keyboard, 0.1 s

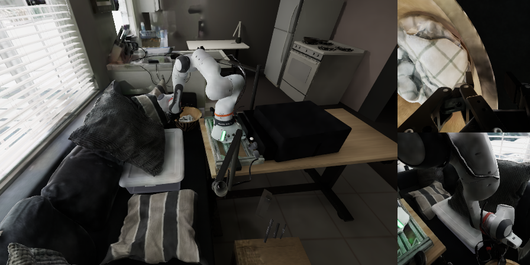R -204 958 1453, 28 92 27, -64 39 -67, 44. Camera 1078, 0 59 81, 100 0 0

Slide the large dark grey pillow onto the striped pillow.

> z8
